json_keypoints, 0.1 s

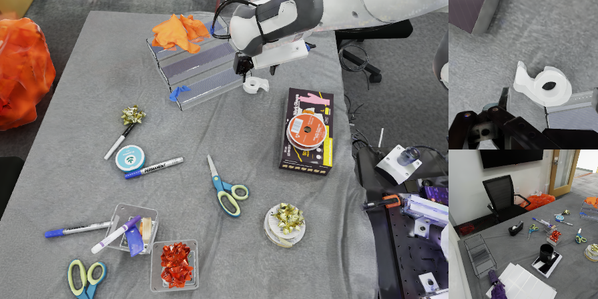R 480 -469 65, 0 0 -100, 93 37 0, 88. Camera 539 137 742, 3 -46 -89, -100 -7 0
{"arm": {"points": [480.1, -469.3, 185.0, 430.0, -488.9, 65.1, 529.9, -449.3, 65.0]}}

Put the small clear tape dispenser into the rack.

{"arm": {"points": [480.7, -480.3, 178.2, 430.5, -500.4, 58.3, 530.7, -460.0, 58.2]}}
